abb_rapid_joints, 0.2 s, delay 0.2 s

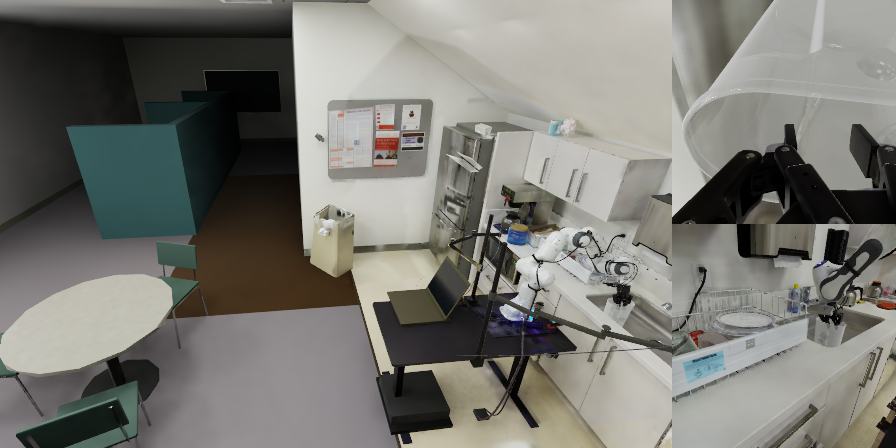R joints 17 33 -24 -106 -14 130 92, 605 -132 166, -13 -38 -92, 99 1 -15, 45. Camera -1537 -1760 1689, 11 90 -43, 99 -13 0
MoveAbsJ [16.6,32.6,-23.5,-106.1,-14.4,129.6,91.6], vmax, fine, tool0;
g_MoveTo 45.0;

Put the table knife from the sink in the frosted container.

MoveAbsJ [15.6,21.2,-23.9,-110.5,-15.6,127.9,74.8], vmax, fine, tool0;
g_MoveTo 44.8;
